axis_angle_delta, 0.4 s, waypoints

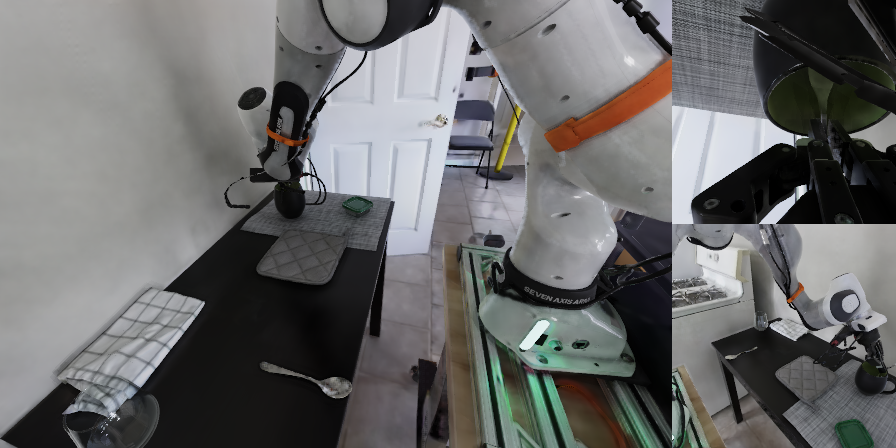R 633 -331 123, 14 -57 -81, 97 24 0, 6. Camera 212 417 479, 28 -80 -54, -95 -30 -4

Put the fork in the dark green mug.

position: 0.0 0.0 -0.1; rotation: 0.93 -0.35 0.11 0.1; gripper: 0.0
